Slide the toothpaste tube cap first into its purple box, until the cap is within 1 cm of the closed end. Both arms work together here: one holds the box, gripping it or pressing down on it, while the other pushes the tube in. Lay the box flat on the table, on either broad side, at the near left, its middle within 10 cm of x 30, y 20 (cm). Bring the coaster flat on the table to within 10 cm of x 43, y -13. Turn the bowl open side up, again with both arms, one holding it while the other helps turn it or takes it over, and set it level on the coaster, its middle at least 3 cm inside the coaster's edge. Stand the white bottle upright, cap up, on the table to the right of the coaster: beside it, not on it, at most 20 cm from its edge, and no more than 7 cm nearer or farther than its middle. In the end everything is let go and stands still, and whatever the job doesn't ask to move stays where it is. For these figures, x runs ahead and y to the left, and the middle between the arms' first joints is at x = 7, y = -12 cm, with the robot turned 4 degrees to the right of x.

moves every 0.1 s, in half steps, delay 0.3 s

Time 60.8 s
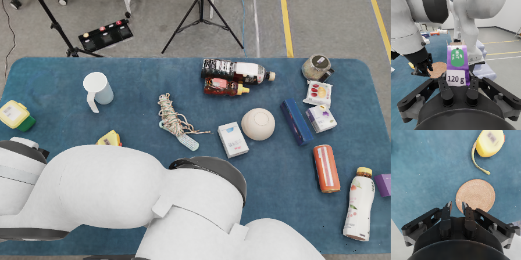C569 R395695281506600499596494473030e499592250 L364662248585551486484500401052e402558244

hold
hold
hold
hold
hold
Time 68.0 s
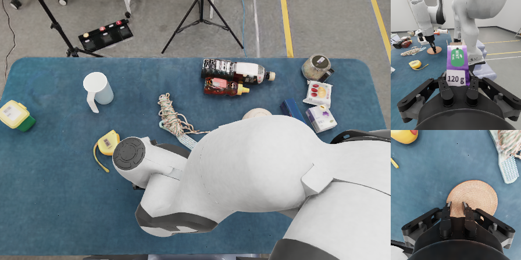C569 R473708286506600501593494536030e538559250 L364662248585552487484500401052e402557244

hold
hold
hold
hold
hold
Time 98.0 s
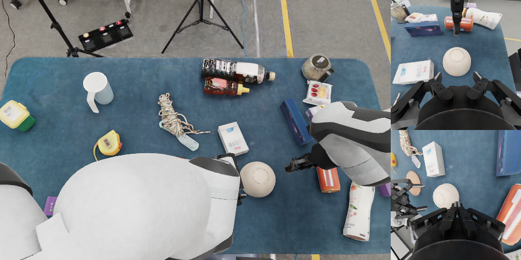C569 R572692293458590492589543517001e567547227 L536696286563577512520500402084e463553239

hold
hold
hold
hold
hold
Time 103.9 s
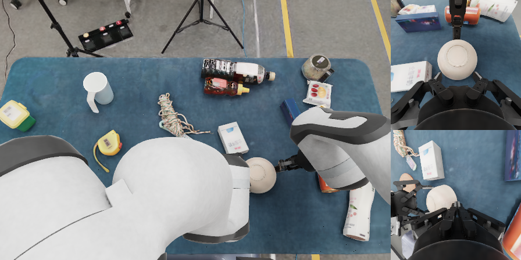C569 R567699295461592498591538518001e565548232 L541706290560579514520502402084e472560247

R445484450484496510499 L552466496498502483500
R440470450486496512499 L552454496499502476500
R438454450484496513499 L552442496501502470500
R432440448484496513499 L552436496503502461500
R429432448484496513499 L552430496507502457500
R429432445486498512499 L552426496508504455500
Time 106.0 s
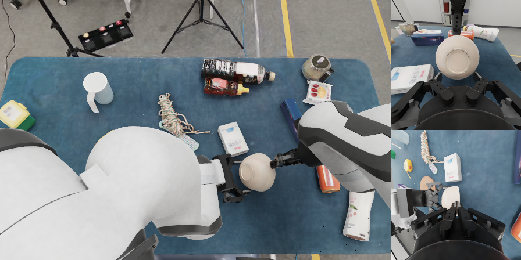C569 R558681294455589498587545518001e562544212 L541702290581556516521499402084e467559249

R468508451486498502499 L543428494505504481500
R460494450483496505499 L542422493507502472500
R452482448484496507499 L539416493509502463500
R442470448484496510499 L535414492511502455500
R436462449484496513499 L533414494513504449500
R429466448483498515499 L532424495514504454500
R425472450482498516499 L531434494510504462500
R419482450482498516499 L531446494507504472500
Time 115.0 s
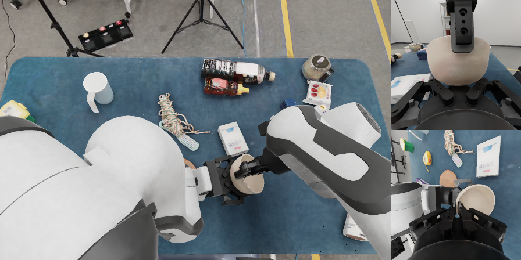C569 R531674286449585487583553520006e560544202 L544695289593530519520500402084e466561253

R495480496509506466494 L393482480
R494486495508508465494 L383482486498500506500
R483488492509508461494 L372482490497500507500
R488488490507506469494 L391488495495498506500
R483488492507508469494 L390486509494496508500
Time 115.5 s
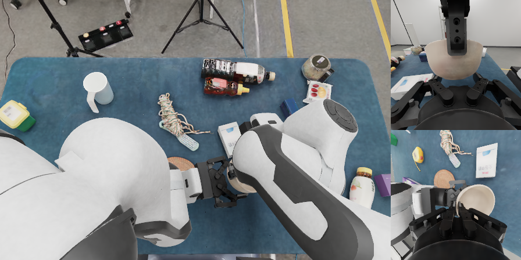C569 R526671285465593491591536522006e557545194 L535691286594529517518501402084e460557250

R482488493507510469494 L391486517492498509500
R480490497506512467494 L382486526493498512500
R486488499507510472494 L399494524492496514500
R481490505504514475494 L395494528492496517500
R477492512504520475494 L395494528491498518500
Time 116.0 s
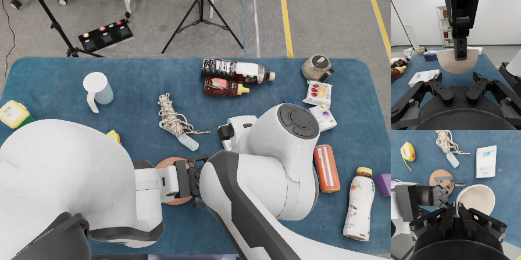C569 R519672283481598494596520521006e554546190 L521685287594530515515503401084e452552245

R472494516503522474494 L386494534491500521500
R478496518502520478494 L395498531492498519500
R476502524499524482494 L393496534492496519500
R476510532500530484494 L392496536492496519500
R470514537498534483494 L386496539491498521500
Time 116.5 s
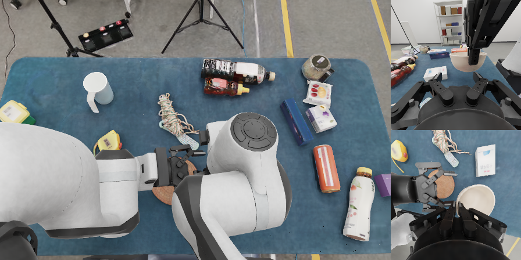C569 R511672282492600498599508515006e551546191 L508681293593536512512503401084e444549240

R477512535498528486494 L400500535492496517500
R471514536497530487494 L397498538493496518500
R470514537497532487494 L395500538492496519500
R464518538498536486494 L384498542491498521500
R472512534497530487494 L397502538492496519500
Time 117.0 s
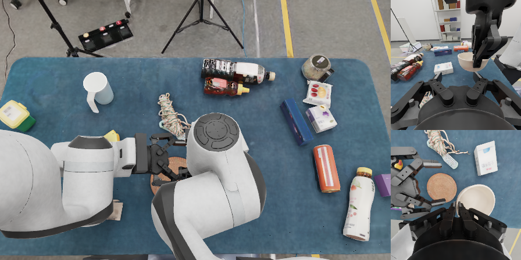C569 R505676284498600498600502501006e548546198 L495676299591541510509504400084e438547234

R470514535497530487494 L395500538492494519500
R468516536497532487494 L393500537492496519500
R463518540498536486494 L385498541491496521500
R471514536499530489494 L397502535493494518500
R469516539499530489494 L396498537492494517500
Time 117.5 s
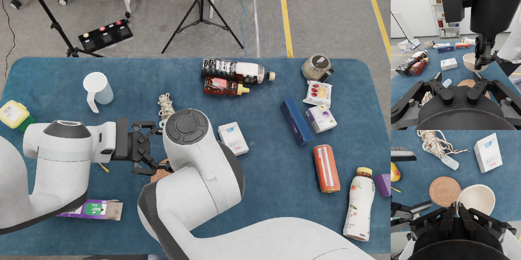C569 R497679286503600496599496484006e546545210 L483672305588547507505504400084e434546230

R469516539499532489494 L394498536492496517500
R465518541500536487494 L386494537492498517500
R473514537499530489494 L400498532492496514500
R473514537497532487494 L397496532492496514500
R473516537497532485494 L394496533490498515500
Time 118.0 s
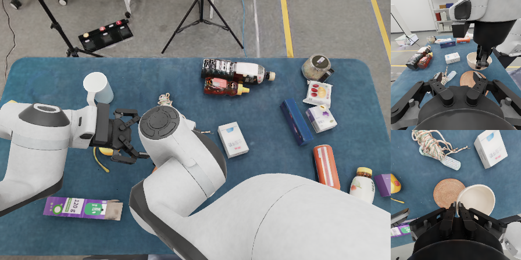C569 R489684289506600495595492468006e546547224 L469668312584555505503505400084e431545229

R467516541498536483494 L386496537490498515500
R477512538498530483494 L398500531490496512500
R476514542498530483494 L394504533489496514500
R476516545499532482494 L388508533487498516500
R473518550501536480494 L380506537487498516500
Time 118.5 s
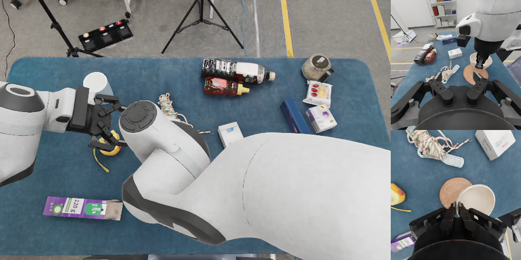C569 R480688290508599491588489454006e547551238 L457662318580559504500506400084e430546229

R481516546501530483494 L394512533489498514500
R495508542503522484494 L390512535489498514500
R511502540503514487494 L386512534487498516500
R521494540506510487494 L377508537488498518500
R525490538507506488494 L391512530487496516500
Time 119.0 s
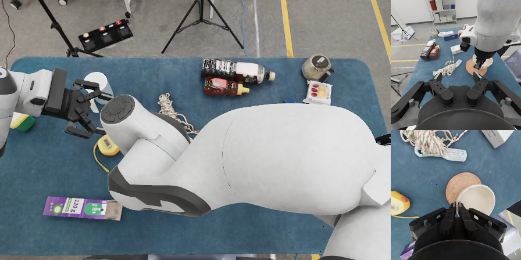C569 R472692292510598486580483442006e544556248 L444657324577564502497506400084e428546232

R527488537507506488494 L387510532487496516500
R526488534507506488494 L384510532487498516500
R523490532506504489494 L377508535489498517500
R516494521505504494494 L388512531487498516500
R508496509 L393514527487496516500
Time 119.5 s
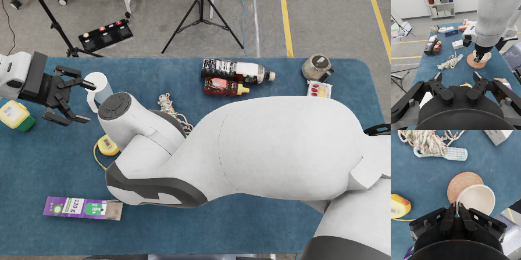C569 R473692294512598486578482440006e544558250 L432653331573569500494506400084e428548237

L403518522489496514500
R501500496 L408520518489496514500
R501500496 L412522514488496511500
L417522510488496511500
L423524507488494511500
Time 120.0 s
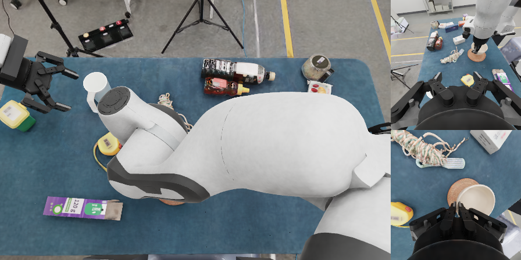C569 R474691297515598488576481438006e544558250 L421649337569572498492505400084e427549242

L427526505488494511500
L429526502490494510500
L430526500490494510500
L430524500490494510500
L433526497488494508500
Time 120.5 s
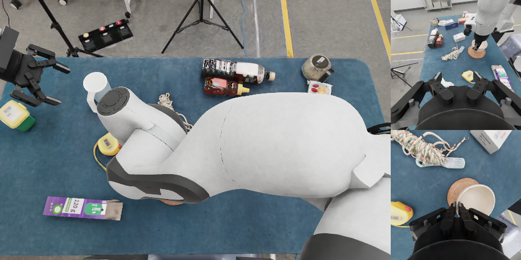C569 R474691297515598488576481438006e544558250 L417648339567574497490505401084e426551245

L440528495488494508500
L444530493489492507500
L445532492489492507500
L448530491489492507500
L448530491489492507500
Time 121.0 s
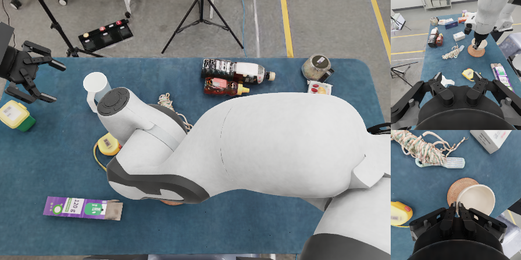C569 R475691297515598488576481438006e544558250 L414647341566575496490504401084e425552247

L455526492492494507500
L470518496493496505500
L487508500
hold
L506496502
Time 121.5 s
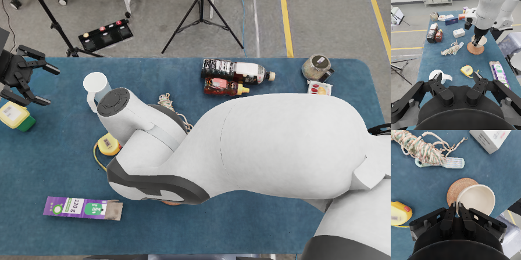C569 R475691297515598488576481438006e544558250 L408651339564576495493500400084e425553249

L506496499
L506498499
L507498498
L504498498
L504498498
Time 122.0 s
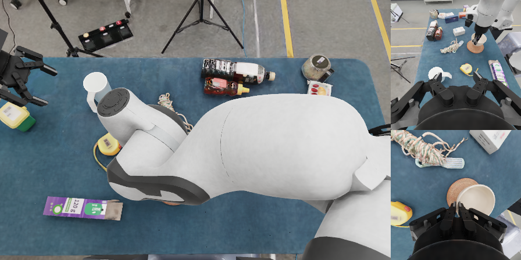C569 R475691297515598488576481438006e544558250 L407651340564577495493499400084e424553250

hold
hold
hold
hold
hold
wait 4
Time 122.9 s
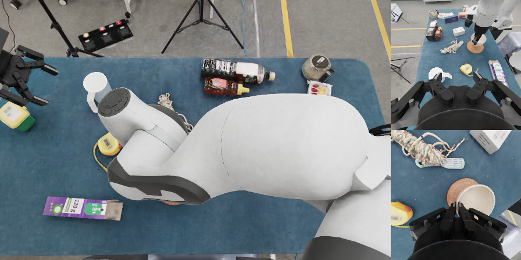C569 R475691297515598488576481438006e544558250 L408651340564577495493499400084e425553250

hold
hold
hold
hold
hold
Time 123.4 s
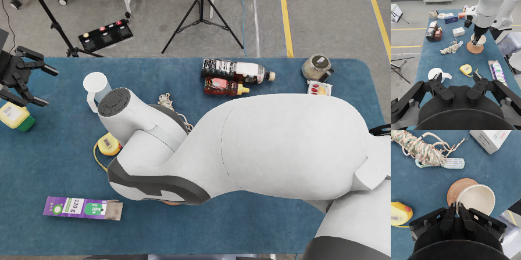C569 R475691297515598488576481438006e544558250 L408651339564577494493499400084e425553250

R498514499497498497494
R497524500497498495494
R497530500497498495494
R496534502497498495494
R497532507498498493494
R494530511499500494494
R493526515501500493494
R492526517502500494494
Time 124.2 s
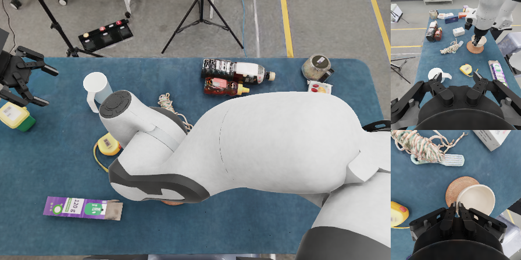C569 R475694295515598485576479439006e544559252 L408651339564577495493499400084e425553250

R492526517502500494494
R492524517504502495494
R492518517504502495494
R492514517504502495494
R490510515504502495494
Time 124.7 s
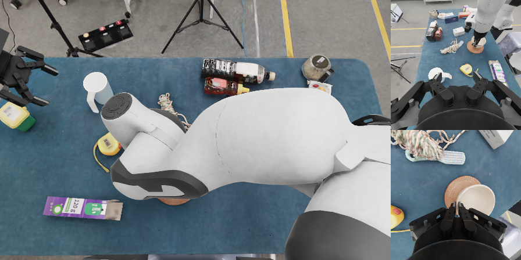C569 R475698294516597484577477440006e543561254 L408651339564577495493499400084e425553250

R490510515505502497494
R492510517507502495530
R493508512504502495530
R494506508503502497528
R497504503500500497519
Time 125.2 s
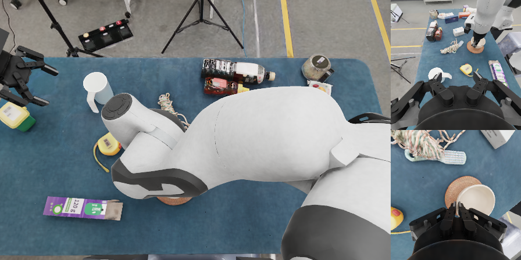C569 R475698295517597485576477439007e543562255 L408651339564577495493499400084e425553250

R502502501498500499511
R506500499
R506498499
R506496499
R504496498
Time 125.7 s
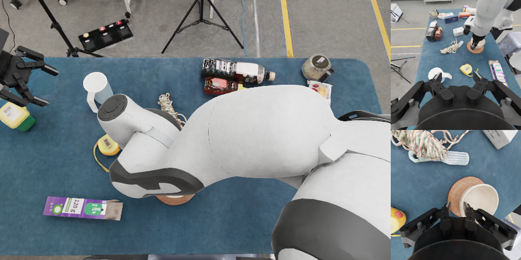C569 R474700297517597486576478438036e541563257 L408651339564577495493499400084e425553250

R503496497
R501496498
R501496498
R501496498
R501496498
R501496498
R501496498
R501496498
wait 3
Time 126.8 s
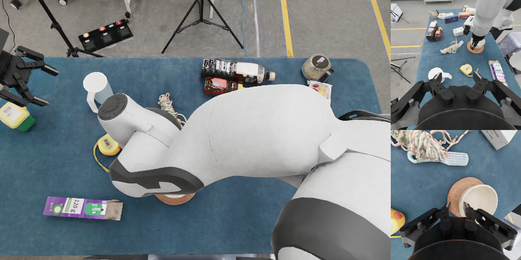C569 R474700297518597486575477438036e541563257 L408651339564577495493499400084e425553250

hold
hold
hold
R501502496
R501502496
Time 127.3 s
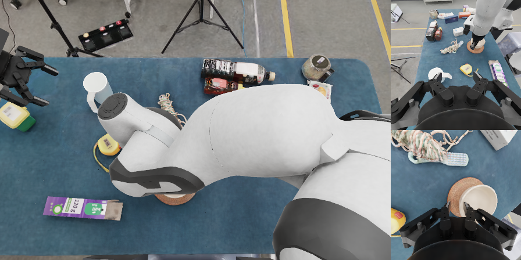C569 R474699297518597486576477439036e542563257 L408651339564577495493499400084e425553250

R501502496
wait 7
R495464506
R491430511501502498500
R517422511503514497540
R544426512504526495540
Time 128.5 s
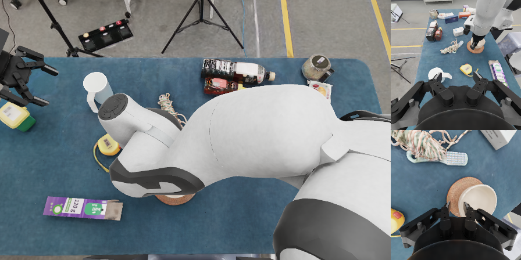C569 R474699296518597485576477439036e542562255 L408651339564577495493499400084e425553250

R574452511503536493540
R597476504503544490537
R585492497502538491528
R587498493503542490520
R586498492505544491511
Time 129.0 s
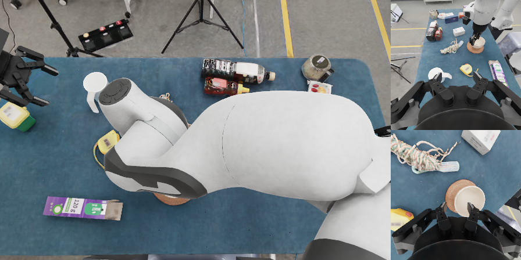C569 R480688298517597483566476429065e545557248 L408651339564577495493499400084e425553250

R571498495506538492500
R575496499508542493500
R581496501508546493500
R567496503508540493500
R574496503508540493500
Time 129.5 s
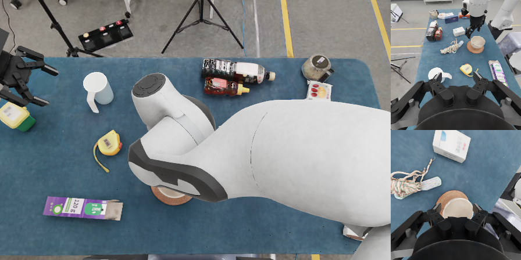C569 R496687297518596479547473416085e548553242 L408651339564577495493499400084e425553250

R579496504508544493500
R564498503508538493500
R573498505508542493500
R579498504509544492500
R566498504508538493500
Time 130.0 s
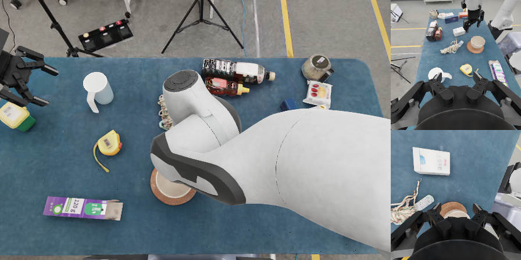C569 R510687297516596476525472407085e551550236 L408651339564577495493499400084e425553250

R573498505506540492500
R577498506506544492500
R565498506506538492500
R572498506506542492500
R576498507506544492500
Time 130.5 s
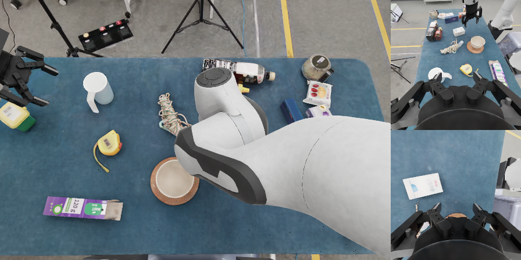C569 R524686297514596474502473404085e553548231 L408651339564577495493499400084e425553250

R563498507506538492500
R571498508506542492500
R576498510506544492500
R563500507506538492500
R572500509506542492500
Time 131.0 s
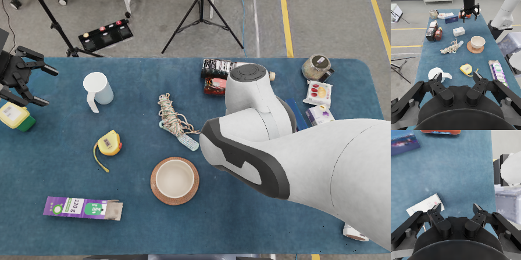C569 R538685298511595472479475406085e555547229 L408651339564577495493499400084e425553250

R576500510506544492500
R564500510506538492500
R572500509506540492500
R578500509505544491500
R565500509505538491500
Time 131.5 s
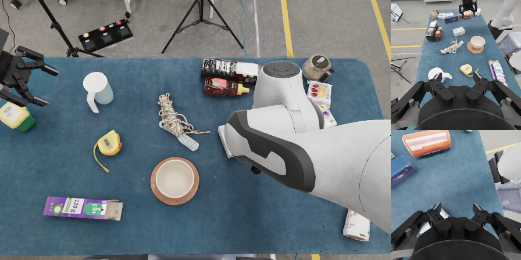C569 R550685299508595471458477412085e557547227 L408651339564577495493499400084e425553250

R573500508505542491500
R579500507505544491500
R565500506505538491500
R574500503503540490500
R580500503504544488500
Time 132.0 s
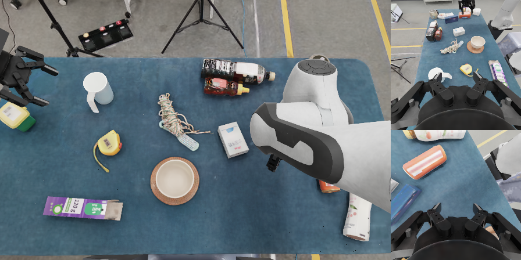C569 R565684299504596471436480426085e560546227 L408651339564577495493499400084e425553250

R566500504503536490500
R576500502504540488500
R582500500503544487500
R568500501502536488500
R578500496502538488500
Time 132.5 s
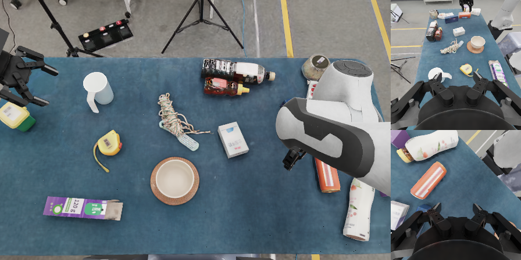C569 R578684298500596472420483442085e563546226 L408651339564577495493499400084e425553250

R585500494503542487500
R571500498503536487500
R579498491503538487500
R584498485501542486500
R571498488500534487500
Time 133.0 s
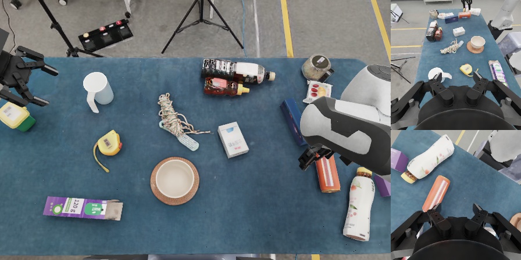C569 R591684295496596473408486463085e565546225 L408651339564577495493499400084e425553250

R579498481500538487500
R584498475501542486500
R573500479500536487500
R578500470500538487500
R583500464500540484500
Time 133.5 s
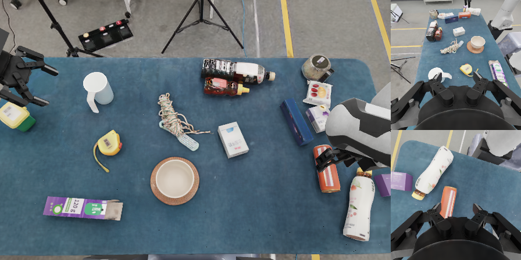C569 R602683291493597475402489486085e568546224 L408651339564577495493499400084e425553250

R571500470498534486500
R572500465498536486500
R570500464498536486500
R569502466498534486500
R554502474497524487500
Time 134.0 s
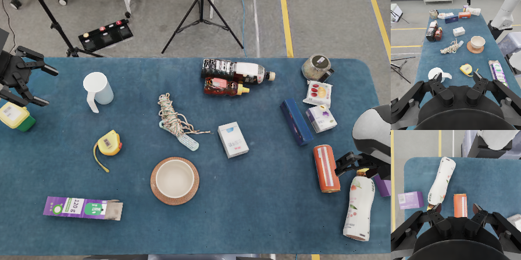C569 R614682286490597478401492508085e570546222 L408651339564577495493499400084e425553250

R547502476497522487500
R541502481497520487500
R539502483499518489500
R539502483498516490500
R537502483498514490500
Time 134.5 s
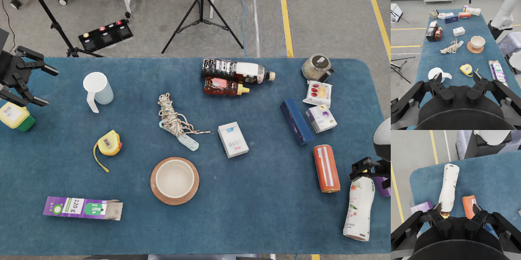C569 R623682281490597480403495524085e571546221 L408651339564577495493499400084e425553250

R535502485498514490500
R533502488498512490500
R533502488498512490500
R529502490496512492500
R525502492496508492500
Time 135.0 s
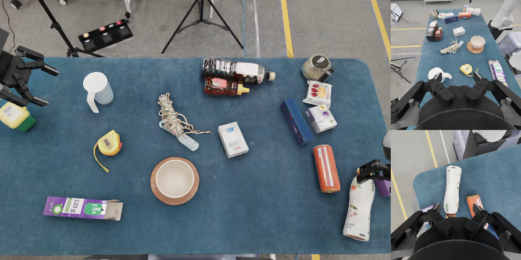C569 R627682278489598481405496532085e572546220 L408651339564577495493499400084e425553250

R521502496496506492500
R518502497496504492500
R517502498496504492500
R517502498496502492500
R514502498496502492500
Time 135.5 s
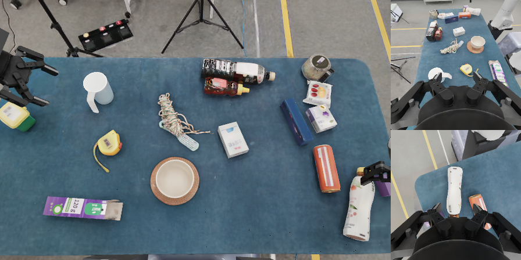C569 R628682277489598482407496535085e572546220 L408651339564577495493499400084e425553250

R510502500
R507502501
R503504503
R500504503
R500504503
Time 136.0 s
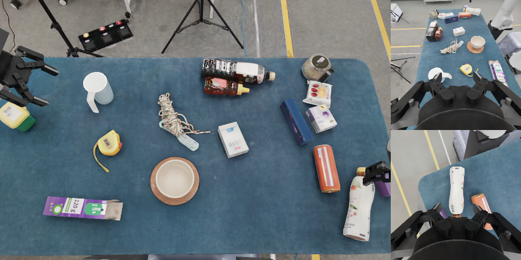C569 R630682277493598481407500537085e572546220 L408651339564577495493499400084e425553250

R500504503
R500504503
hold
hold
hold
hold
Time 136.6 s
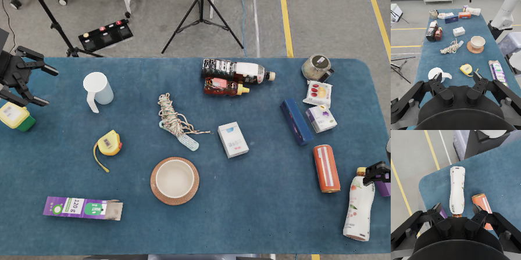C569 R630682277493598480407501537085e572546220 L408651339564577495493499400084e425553250

hold
hold
hold
hold
hold
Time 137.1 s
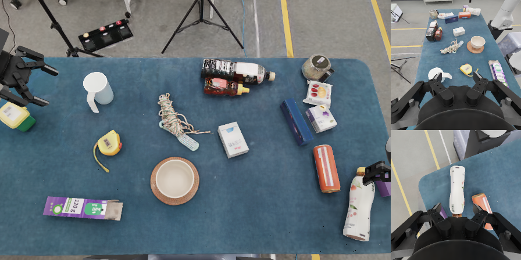C569 R631682277493598480407501537085e573546221 L408651339564577495493499400084e425553250

R496526492499500502492
R494554485499500502492
R491578480499500502495
R487590474
R488574477
R489562481
R491550485
R493542487
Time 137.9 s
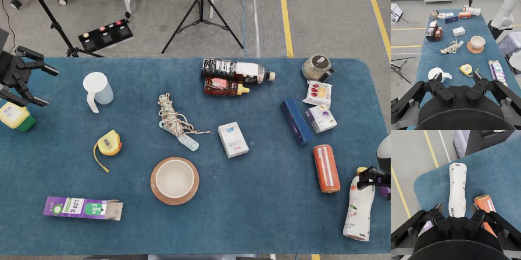C569 R630693275492598479407500537077e577548226 L408651339564577495493499400084e425553250

R493538487
R493532487
R493526489
R493524489
R493522489
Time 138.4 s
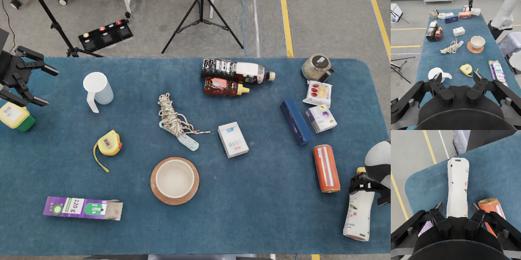C569 R629701273492597479407500537077e582551231 L408651339564577495493499400084e425553250

R493520489
R493514489
R493508492
R495502493
R495500493
